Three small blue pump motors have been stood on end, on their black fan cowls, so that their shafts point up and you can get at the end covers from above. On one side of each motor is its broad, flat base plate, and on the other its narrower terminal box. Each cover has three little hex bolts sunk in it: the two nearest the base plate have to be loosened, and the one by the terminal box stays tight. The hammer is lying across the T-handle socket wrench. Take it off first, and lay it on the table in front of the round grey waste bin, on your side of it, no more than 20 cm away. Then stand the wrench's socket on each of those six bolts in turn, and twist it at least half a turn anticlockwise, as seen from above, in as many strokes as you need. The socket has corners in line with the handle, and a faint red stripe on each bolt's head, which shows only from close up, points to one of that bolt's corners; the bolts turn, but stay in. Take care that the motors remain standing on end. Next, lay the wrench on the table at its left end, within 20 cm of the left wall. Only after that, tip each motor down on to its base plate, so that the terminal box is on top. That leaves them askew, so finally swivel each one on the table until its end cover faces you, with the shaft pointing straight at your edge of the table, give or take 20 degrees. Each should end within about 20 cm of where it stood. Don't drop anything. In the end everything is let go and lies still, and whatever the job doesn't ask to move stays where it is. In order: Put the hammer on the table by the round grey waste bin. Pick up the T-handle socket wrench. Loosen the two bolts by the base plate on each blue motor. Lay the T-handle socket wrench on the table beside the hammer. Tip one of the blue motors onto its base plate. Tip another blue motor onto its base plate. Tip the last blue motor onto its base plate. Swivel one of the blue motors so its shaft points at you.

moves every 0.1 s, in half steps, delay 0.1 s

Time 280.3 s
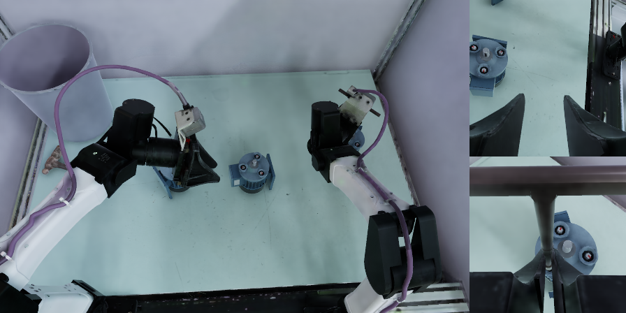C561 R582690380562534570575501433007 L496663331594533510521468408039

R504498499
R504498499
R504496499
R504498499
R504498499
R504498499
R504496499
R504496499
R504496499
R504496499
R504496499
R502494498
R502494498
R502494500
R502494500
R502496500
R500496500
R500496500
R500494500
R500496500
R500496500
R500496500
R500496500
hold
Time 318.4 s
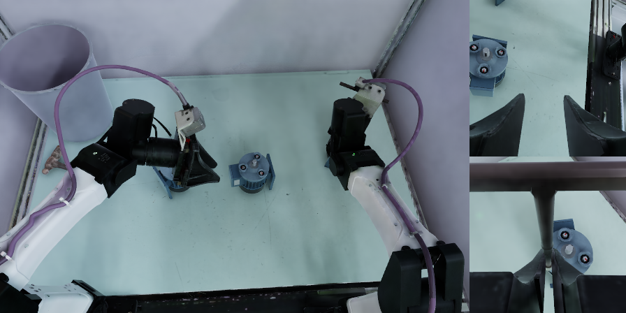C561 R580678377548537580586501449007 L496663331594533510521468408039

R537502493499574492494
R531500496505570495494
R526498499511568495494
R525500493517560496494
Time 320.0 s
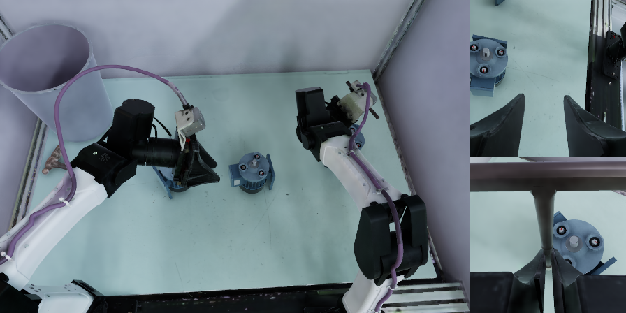C561 R580685380575536555555513417007 L496663331594533510521468408039

R523532477481512479494
R525526475483512480494
R525520475484512480494
R523516477486512480494
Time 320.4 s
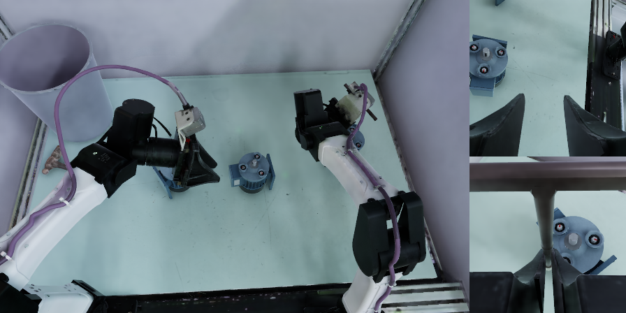C561 R580688380576537554555510417007 L496663331594533510521468408039

R523512479486512480494
R523510479486512480494
R523510481488512482494
R518504482490510485494
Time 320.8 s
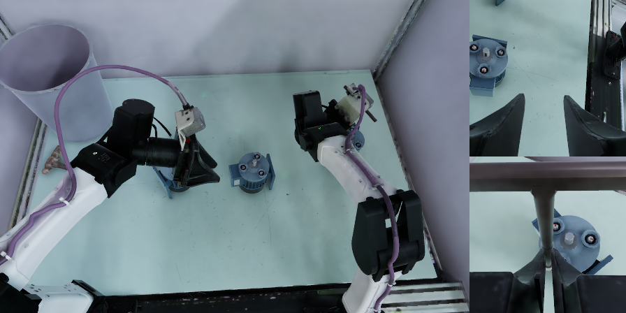C561 R581690379578536551553505415007 L496663331594533510521468408039

R514496488495508489494
R509490491499506492494
R506488497
R502490502
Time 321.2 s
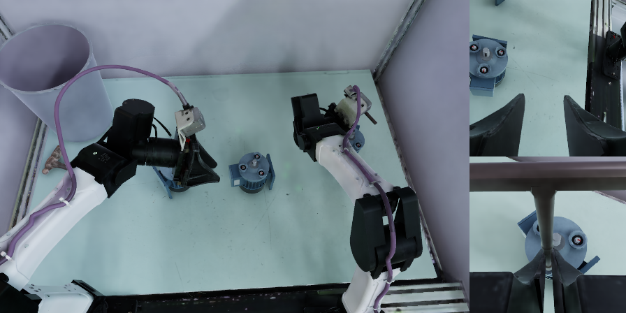C561 R583690377582533547550500414007 L496663331594533510521468408039

R499494504
R497494504
R497496506
R497496504
R497496504
R497496504
R497496504
R497496504
R497496504
R497496504
R497496504
R497496504
R497498504
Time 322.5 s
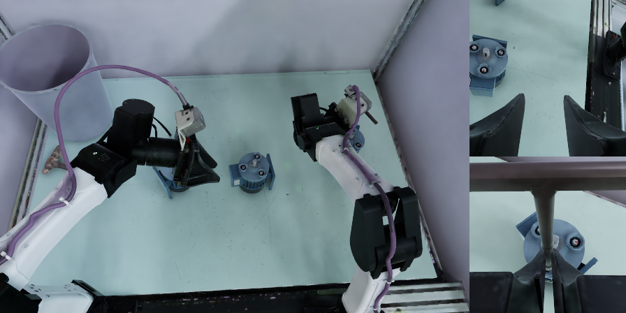C561 R583689377582532547550500413007 L496663331594533510521468408039

hold
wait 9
R500506500498500500494
R500510500
R500514502496500499494
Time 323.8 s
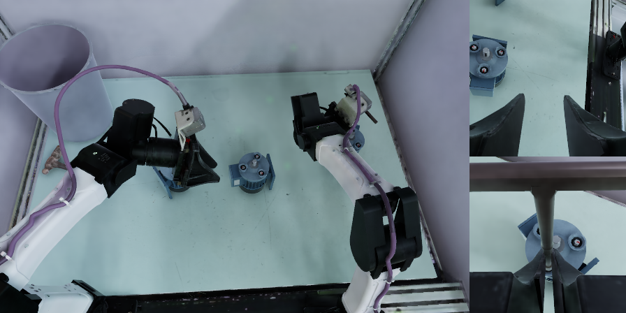C561 R583689377582533548550500414007 L496663331594533510521468408039

R500518502
R500522502494500499494
R500522502494502497494
R502520500494502497494
R502520500494502497494
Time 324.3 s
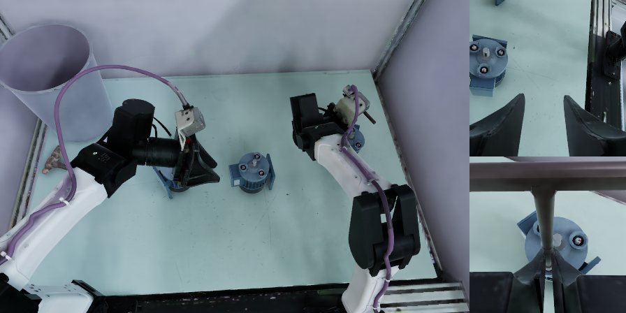C561 R583691378582533547550499414007 L496663331594533510521468408039

R502524498492500497494
R502528498492500497494
R500532498492500499494
R500500500500500500494
